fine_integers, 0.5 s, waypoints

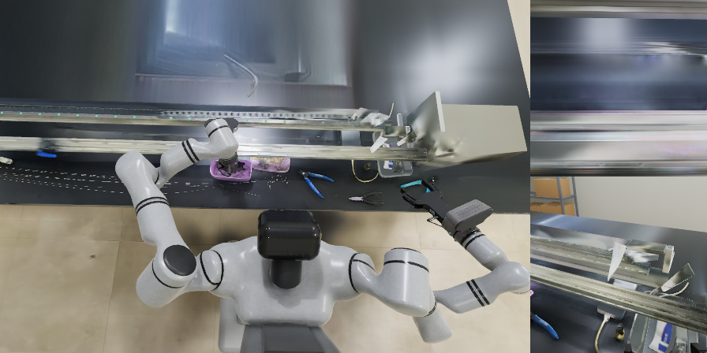R 237 -416 155, 76 31 -58, 39 -92 2, 66. L 314 157 26, -1 0 -100, 0 -100 0, 4. Camera 43 55 1019, 25 -1 -97, 2 -100 2
23739,-41630,15477,-25971,-5389,-13506,6560,31435,15651,2631,-31393,-5,82,381

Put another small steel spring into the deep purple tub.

23739,-41630,15477,-25971,-5389,-13506,6560,31441,15648,2561,-31387,-23,88,1638
